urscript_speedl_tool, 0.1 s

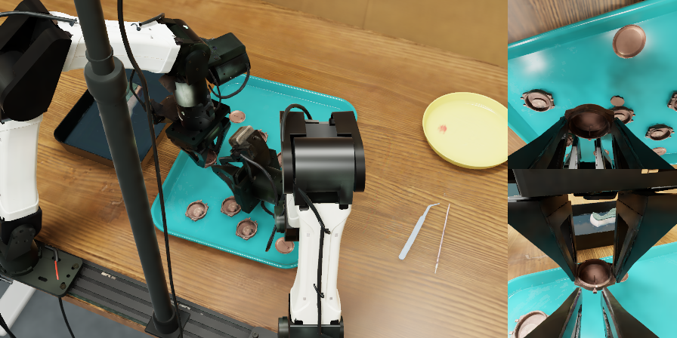R -59 932 686, -79 27 55, 57 2 82, 14. L -84 924 707, 11 99 -9, 57 1 82, 37. Camera 999, 0 81 59, 100 0 0

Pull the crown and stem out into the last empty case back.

speedl(in_tool([-0.001, 0.000, -0.005, 0.00, 0.00, 0.00]), a=5) # right
rq_move(216) # right
speedl(in_tool([0.000, 0.000, 0.000, 0.00, 0.00, 0.00]), a=5) # left
rq_move(186) # left
